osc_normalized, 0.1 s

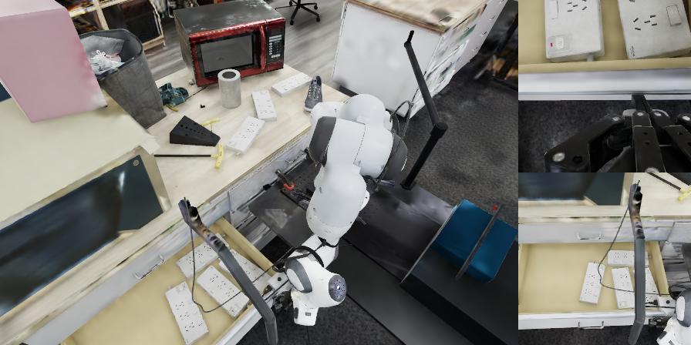R 451 114 -209, 17 -47 -87, -98 0 -20, 0. Camera 760 334 921, -47 -46 -76, -70 71 0

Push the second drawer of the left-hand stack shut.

[0.001, -0.036, 0.000, 0.000, 0.000, 0.000, 1.00]
